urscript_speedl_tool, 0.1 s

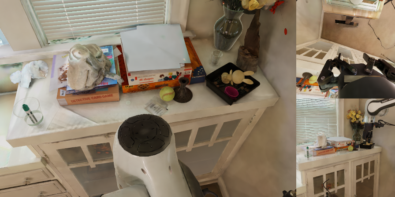R -29 591 153, -7 100 3, -86 -5 -51, 88. Camera 757, 0 78 63, 100 0 0

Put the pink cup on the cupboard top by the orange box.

speedl(in_tool([-0.078, -0.110, -0.019, 0.05, -0.19, 0.21]), a=5)
rq_move(0)
